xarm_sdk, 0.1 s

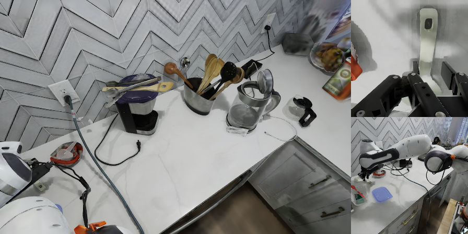R 815 233 44, 27 9 -96, -23 97 2, 37. Camera 230 -74 761, 48 -40 -78, -64 -77 0
arm.set_servo_cartesian([814.5, 232.7, 43.8, 178.7, 16.6, -167.0])
arm.set_gripper_position(358)

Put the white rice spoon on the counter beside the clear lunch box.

arm.set_servo_cartesian([799.5, 227.4, 103.2, 178.5, 16.1, -167.1])
arm.set_gripper_position(759)
